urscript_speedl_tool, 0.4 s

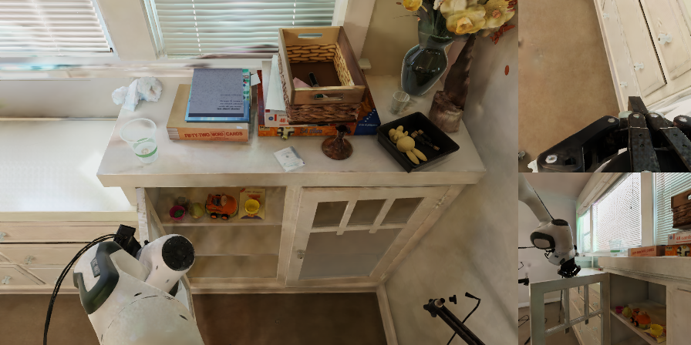R -340 878 344, -54 81 23, 21 -13 97, 0. Camera 1143, 0 79 61, 100 0 0

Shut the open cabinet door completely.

speedl(in_tool([-0.096, 0.078, -0.049, -0.26, 0.21, 0.29]), a=5)
rq_move(255)
